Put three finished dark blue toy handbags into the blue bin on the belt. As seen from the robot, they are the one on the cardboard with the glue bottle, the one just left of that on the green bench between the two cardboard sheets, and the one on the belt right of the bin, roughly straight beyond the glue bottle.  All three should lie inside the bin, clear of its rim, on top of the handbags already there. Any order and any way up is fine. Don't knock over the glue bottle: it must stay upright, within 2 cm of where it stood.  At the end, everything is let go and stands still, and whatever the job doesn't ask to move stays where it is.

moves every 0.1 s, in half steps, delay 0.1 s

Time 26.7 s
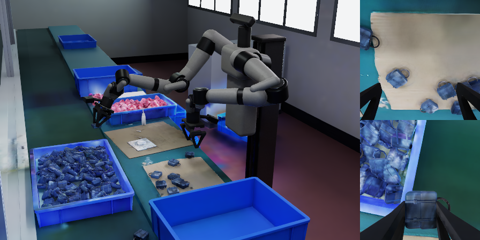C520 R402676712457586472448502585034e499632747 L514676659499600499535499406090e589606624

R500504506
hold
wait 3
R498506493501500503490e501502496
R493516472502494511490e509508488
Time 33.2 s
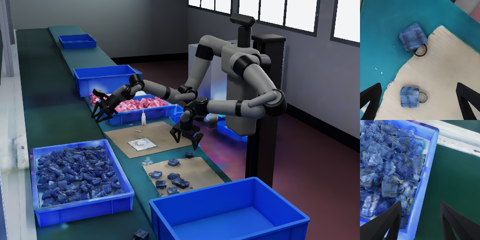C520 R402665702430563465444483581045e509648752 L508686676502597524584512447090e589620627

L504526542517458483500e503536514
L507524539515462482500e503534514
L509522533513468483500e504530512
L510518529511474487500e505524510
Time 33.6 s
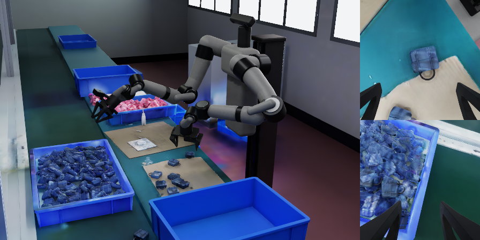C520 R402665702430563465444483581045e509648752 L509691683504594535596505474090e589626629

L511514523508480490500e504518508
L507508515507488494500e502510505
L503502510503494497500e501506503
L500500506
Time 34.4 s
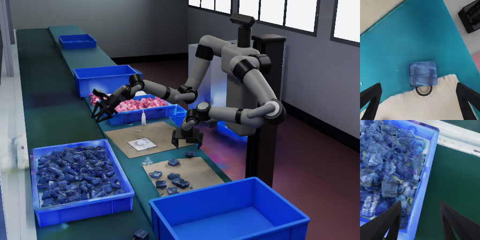C520 R402665702430563465444483581045e509648752 L510693687506591540599500486090e590630631

hold
hold
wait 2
L502516505500496500473
L507532511500492500473
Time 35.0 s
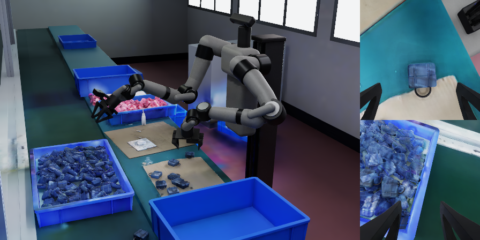C520 R402665702430563465444483581045e509648752 L510694687506591540599500487083e590630631

L510542514502492501486
L505544510502490501500e499504504
L501534503500494500500e492494499
L497516497
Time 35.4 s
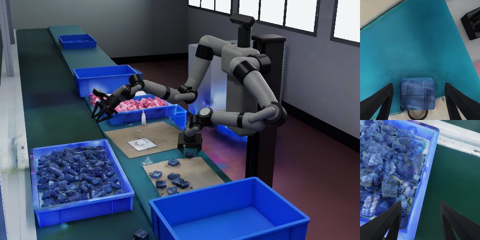C520 R402665702430563465444483581045e509648752 L513702691504590542600499492062e591633632

L486500491497500503464
L492500493497500501464
L494500493497500501478
L496500494499500502486
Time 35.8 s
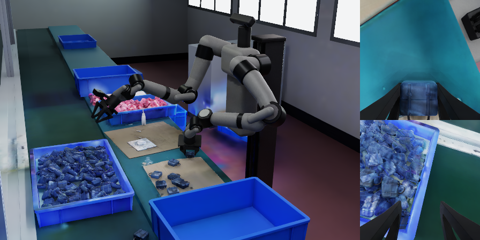C520 R402665702430563465444483581045e509648752 L512703691503591542600500493040e590633632

L498500495499500502486
L498500495498500499486
L490462486
L484426475
L465402463e477430470
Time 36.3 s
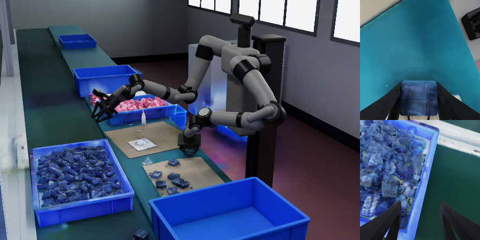C520 R402665702430563465444483581045e509648752 L511699690504591542600499493040e589631631

L450404456e467430473
L466440466
L488480485
L505502498
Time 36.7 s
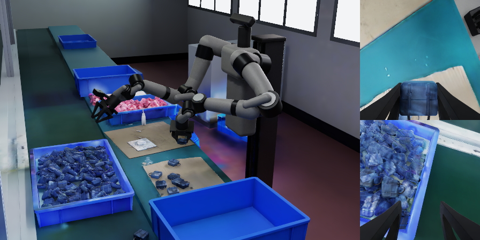C520 R402665702430563465444483581045e509648752 L503683684501591541600502493040e585621627

L506504502
L506504502
L506504500
L506502502
L504502501
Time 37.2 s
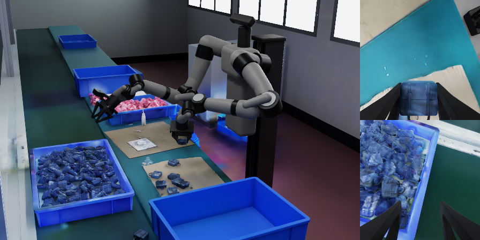C520 R402665702430563465444483581045e509648752 L504684684502591541600501493040e585621627

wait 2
L491500495499498502490e500502500
L465504480497492509490e492508504
L424506457491484518490e482520508
L386502434488478527490e468530512
L355492414485472535490e458534516
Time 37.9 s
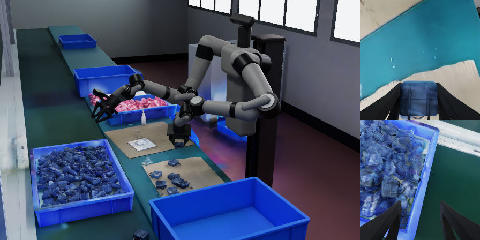C520 R402665702430563465444483581045e509648752 L497687678496592538600505500040e583623628

L337484399481466540490e445538522
L331476392481462540490e436540529
L333468387481460540490e429538536
L340462385482458538490e423534540
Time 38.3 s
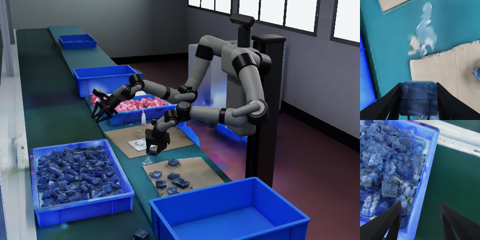C520 R402665702430563465444483581045e509648752 L466687657466592521593530522040e572631633

L355462391484460537490e419528545
L374466404486462531490e420522549
L394474418487464525490e418514553
L408480438488468521490e422508556
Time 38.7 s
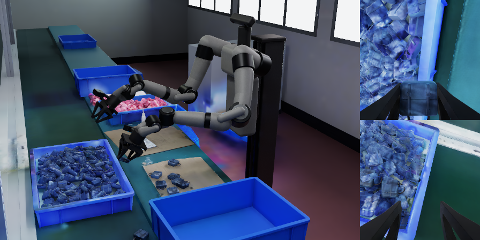C520 R402665702430563465444483581045e509648752 L440683633445583497575551542040e557636642

L422486456489472517490e426500556
L437494474491476512490e434494552
L450496492493482508490e444492547
L460494500493488506490e455490541
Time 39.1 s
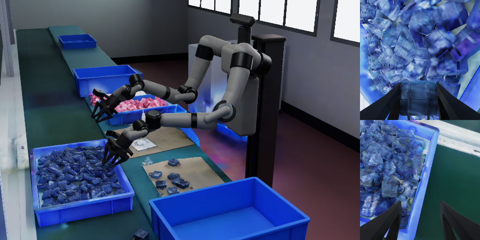C520 R402665702430563465444483581045e509648752 L428684624441578480562560551040e544637652

L469492503495492507490e467490531
L480492501496494505490e480492518
L488488498e490496509
L492486493
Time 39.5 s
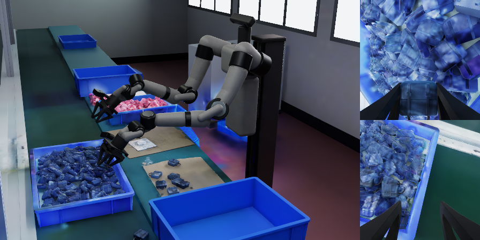C520 R402665702430563465444483581045e509648752 L423686626441577475558562553040e539636658

L495486492
L494488493
L494488493
L495490496
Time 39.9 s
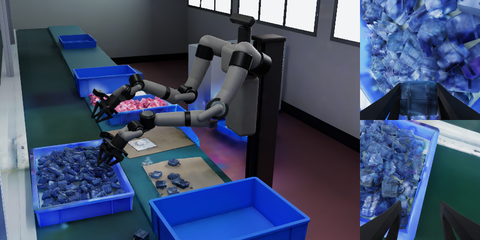C520 R402665702430563465444483581045e509648752 L423685625441576475558562553040e538636658

L496492499
hold
hold
L494512498
L493528497
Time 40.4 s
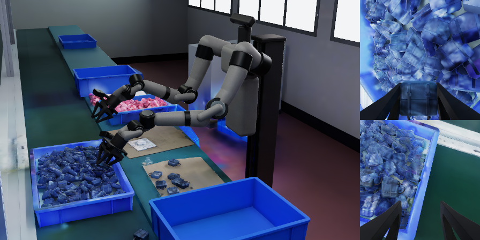C520 R402665702430563465444483581045e509648752 L423684624440576474557563553040e538636658

L494530500
L494518504
L492500504501502503520
L494496504501502503520
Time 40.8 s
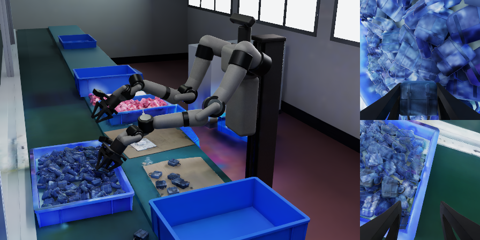C520 R402665702430563465444483581045e509648752 L422689623440576474557563553042e535634660

L499500504502502501515
L500502504
L501504503
L501504503
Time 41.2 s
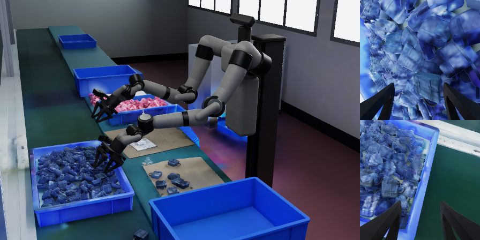C520 R402665702430563465444483581045e509648752 L421689623440575474557564553058e535634660

hold
L519470507
L535434515
L560424516
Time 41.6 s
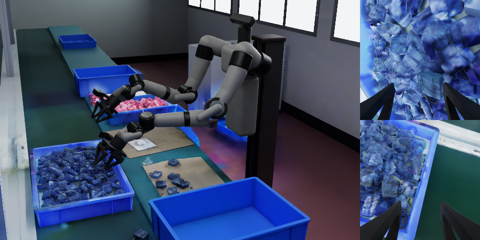C520 R402665702430563465444483581045e509648752 L422683626438575475556564552058e539636658

L577430511
L555474506
L525506496
L511518498
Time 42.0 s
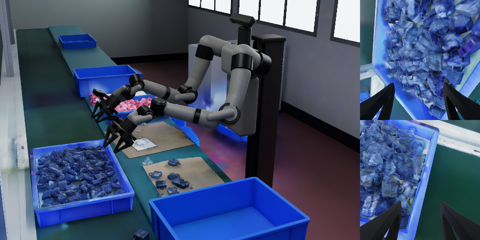C520 R402665702430563465444483581045e509648752 L432669628437574474556565551058e550639649

L506512500
L506512502
L503508503
L504506501
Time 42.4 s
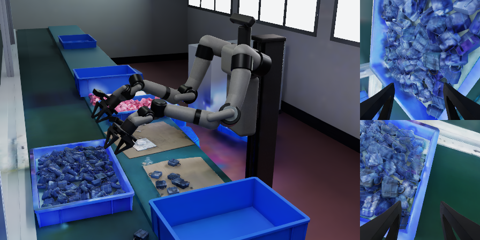C520 R402665702430563465444483581045e509648752 L432670628438574474556565552058e550640649

hold
hold
hold
hold
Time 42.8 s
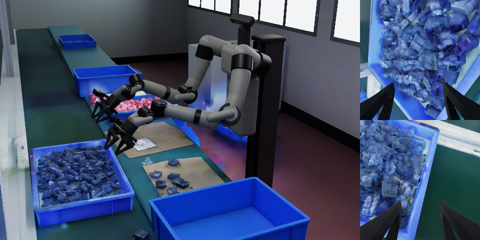C520 R402665702430563465444483581045e509648752 L432671628439575474556564553058e550640649

hold
hold
hold
hold
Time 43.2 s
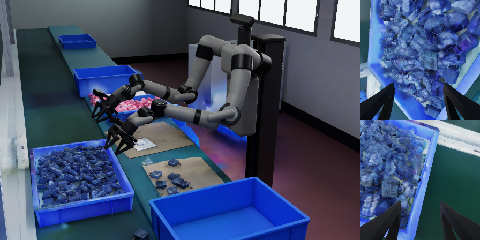C520 R402665702430563465444483581045e509648752 L433671628439575474556564553058e550640649

hold
hold
hold
hold
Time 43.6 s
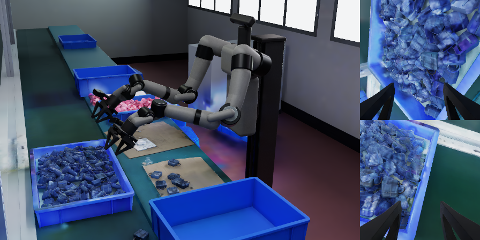C520 R402665702430563465444483581045e509648752 L433671628439575474556564553058e550640649

hold
hold
hold
hold
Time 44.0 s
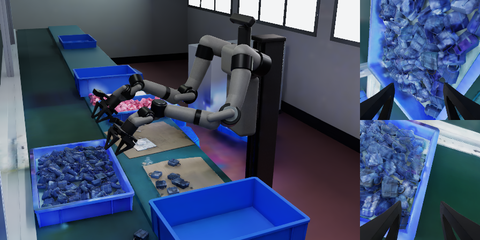C520 R402665702430563465444483581045e509648752 L433671628439575474556564553058e550640649

done
